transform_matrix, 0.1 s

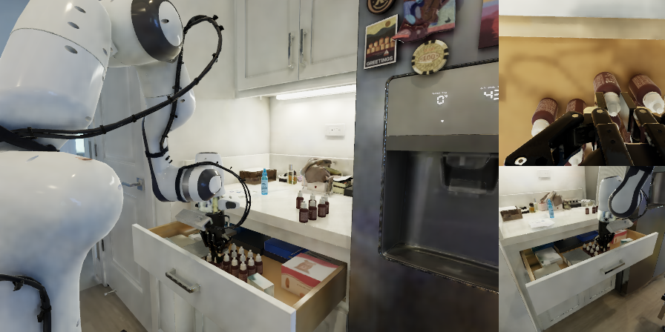R 537 23 -121, 7 -3 -100, 37 93 -1, 19. Camera -183 -369 278, 93 36 -12, 36 -93 0
matrix: -0.927 0.368 0.069 0.537 0.366 0.930 -0.035 0.023 -0.077 -0.007 -0.997 -0.121; gripper: 0.019

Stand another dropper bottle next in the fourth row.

matrix: -0.919 0.387 0.076 0.545 0.386 0.922 -0.036 0.028 -0.084 -0.003 -0.996 -0.131; gripper: 0.000
